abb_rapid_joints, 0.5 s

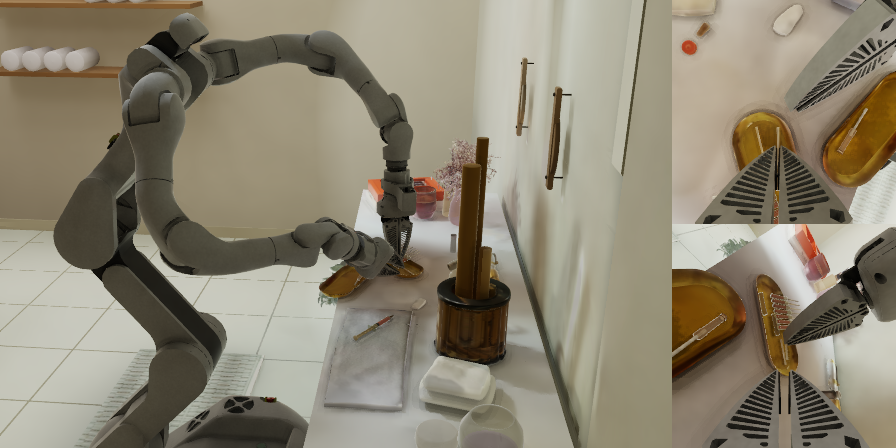R joints -41 -34 -35 -101 -36 10 35, 523 70 47, 45 73 -51, 60 18 78, 11. L joints -50 33 124 -90 -72 53 -25, 522 147 46, 4 -9 -99, -93 -37 0, 2. Camera 552 -1767 836, -10 93 -34, 99 10 0
T_ROB_R: MoveAbsJ [-41.1,-33.9,-35.1,-100.8,-36.4,10.5,35.3], vmax, fine, tool0;
T_ROB_R: g_MoveTo 11.0;
T_ROB_L: MoveAbsJ [-50.3,33.3,124.1,-89.6,-72.1,52.6,-24.6], vmax, fine, tool0;
T_ROB_L: g_MoveTo 2.1;

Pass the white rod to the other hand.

T_ROB_R: MoveAbsJ [-36.1,-32.5,-37.5,-91.9,-36.9,18.9,31.4], vmax, fine, tool0;
T_ROB_R: g_MoveTo 11.2;
T_ROB_L: MoveAbsJ [-50.6,33.4,124.1,-89.8,-72.0,52.4,-24.7], vmax, fine, tool0;
T_ROB_L: g_MoveTo 0.0;
